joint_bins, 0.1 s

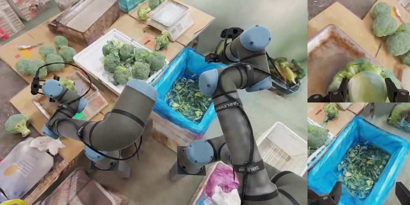R joints -73 -54 -110 -78 83 14, 377 -314 435, 50 0 -87, 1 -100 1, 87. L joints -19 -65 -146 -20 74 -24, 322 558 216, 46 50 -74, 88 -13 46, 62. Camera -195 -26 1051, 48 1 -88, 4 -100 1

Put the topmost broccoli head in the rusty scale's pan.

128 128 128 128 128 128 255 128 128 128 128 128 128 89
